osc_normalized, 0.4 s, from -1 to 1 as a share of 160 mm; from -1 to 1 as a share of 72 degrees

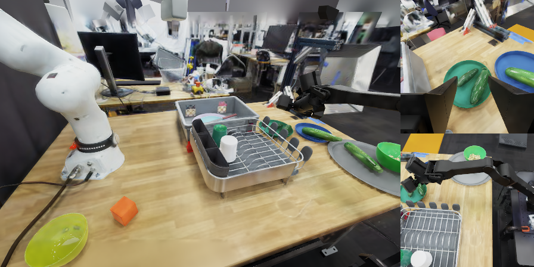R 659 -58 165, 72 -36 -59, -54 -83 -15, 48. Camera 113 576 493, 79 -25 -56, -29 -96 2

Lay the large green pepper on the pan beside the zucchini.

[0.042, -0.121, -0.457, 0.000, 0.017, -0.051, -0.13]
